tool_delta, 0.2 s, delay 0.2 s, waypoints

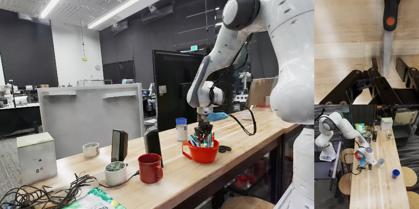R 255 330 918, -4 100 4, -82 -1 -58, 37. Camera 348, -1 11 99, 100 5 0

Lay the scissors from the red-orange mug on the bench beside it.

R496503438501498501540
